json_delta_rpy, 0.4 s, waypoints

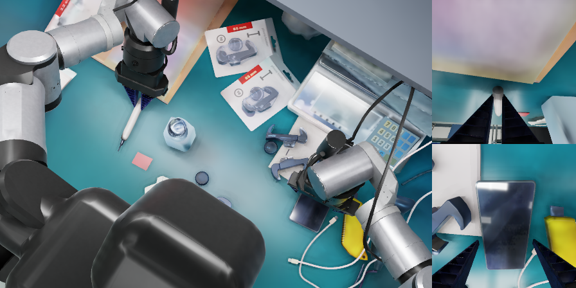R 340 -166 16, 0 0 -100, 11 -99 0, 91. L 303 298 15, -37 -6 -93, 17 -98 0, 16. Camera 87 -59 1286, 18 12 -98, 55 -84 0

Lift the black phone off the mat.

{"right": {"position": {"x": -0.2, "y": 0.2, "z": -0.1}, "rotation": {"roll": 0.1, "pitch": 0.0, "yaw": 0.0}, "grip": 0.32}, "left": {"position": {"x": 0.1, "y": 0.3, "z": 0.2}, "grip": 0.31}}
